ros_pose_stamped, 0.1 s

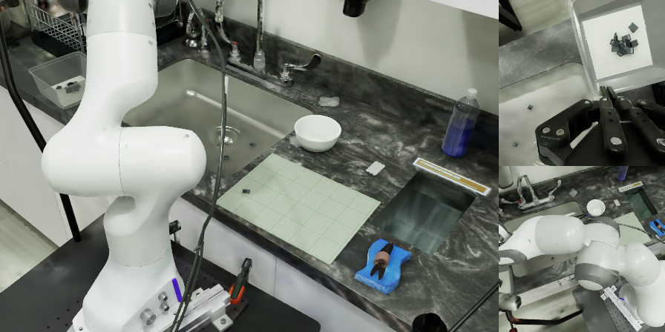R 440 572 121, -21 11 -97, 44 90 0, 6. Camera -439 -544 830, 64 44 -63, 57 -82 1
pose: {position: {x: 0.4396, y: 0.5721, z: 0.1214}, orientation: {x: -0.225, y: -0.967, z: -0.029, w: 0.117}}
gripper: {position: 0.0055}

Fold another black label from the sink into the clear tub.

pose: {position: {x: 0.4024, y: 0.6343, z: 0.0819}, orientation: {x: -0.229, y: -0.962, z: -0.043, w: 0.145}}
gripper: {position: 0.0000}
